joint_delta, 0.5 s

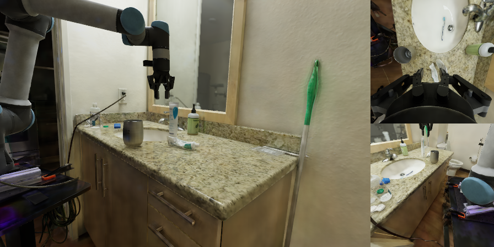R joints -236 -76 84 -101 -88 -122, 456 -418 222, 6 -2 -100, 92 -40 6, 46. Camera -273 -846 222, 91 39 -15, 40 -92 4

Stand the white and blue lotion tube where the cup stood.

R503512472513499503501
